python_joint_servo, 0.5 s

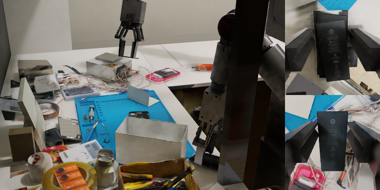R joints 21 34 -29 -85 110 58 -13, 457 -359 132, 22 26 -94, 78 -62 1, 38. L joints 42 113 -69 -83 -5 125 -1, 363 179 19, 8 -8 -99, -75 -66 -1, 48. Camera 717 917 561, -22 -88 -42, -97 24 0
right.servo_j([0.370, 0.599, -0.502, -1.480, 1.922, 1.012, -0.221])
right.gripper.move(0.038)
left.servo_j([0.740, 1.973, -1.200, -1.451, -0.088, 2.178, -0.023])
left.gripper.move(0.048)

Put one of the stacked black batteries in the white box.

right.gripper.move(0.032)
left.servo_j([0.738, 1.973, -1.201, -1.449, -0.088, 2.178, -0.023])
left.gripper.move(0.032)
